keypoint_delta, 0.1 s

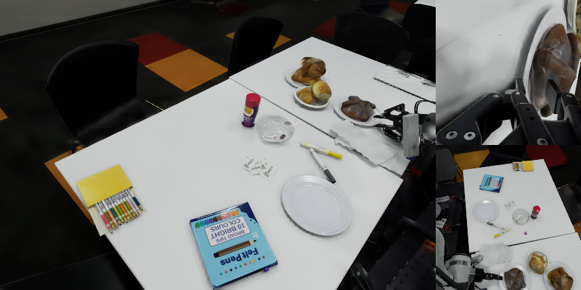R 643 592 753, -40 53 75, -26 -85 47, 31. Camera 618, 5 71 70, 100 -7 0

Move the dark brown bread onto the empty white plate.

R496499508501498500503507497
